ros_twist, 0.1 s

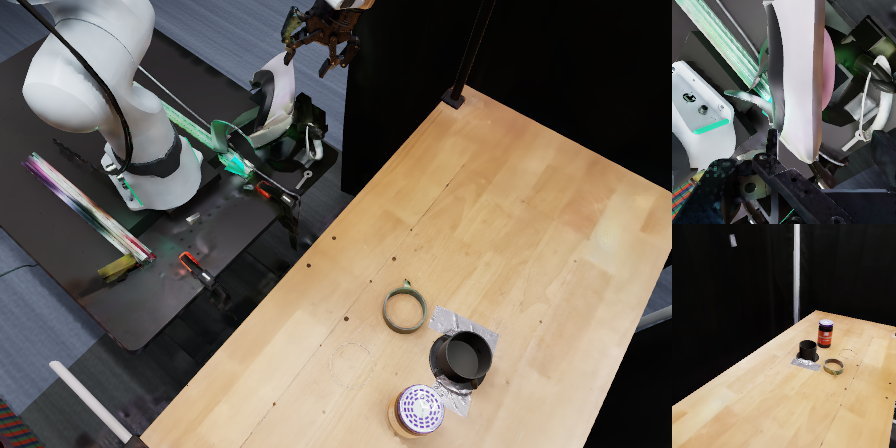R 111 306 213, -31 -37 -87, 61 62 -48, 70. Camera 593 -157 807, -31 36 -88, 75 66 1

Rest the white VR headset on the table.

twist: {linear: {x: 0.008, y: -0.007, z: -0.003}, angular: {x: 0.02, y: -0.04, z: 0.01}}
gripper: {position: 0.070}
